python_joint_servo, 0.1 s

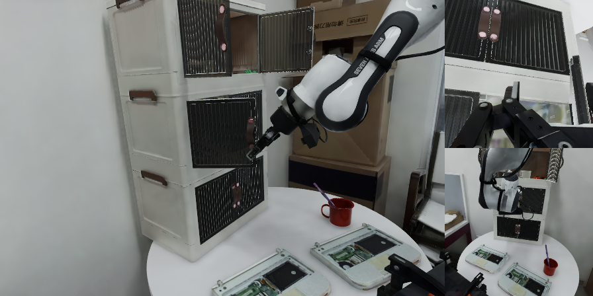R joints -57 43 43 -131 -50 192 -11, 629 21 349, 58 37 -72, -55 84 -1, 70. Camera 18 501 580, 82 -50 -26, -53 -84 -6
arm.servo_j([-1.000, 0.749, 0.759, -2.288, -0.868, 3.347, -0.200])
arm.gripper.move(0.070)

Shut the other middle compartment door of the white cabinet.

arm.servo_j([-0.978, 0.785, 0.726, -2.217, -0.843, 3.336, -0.184])
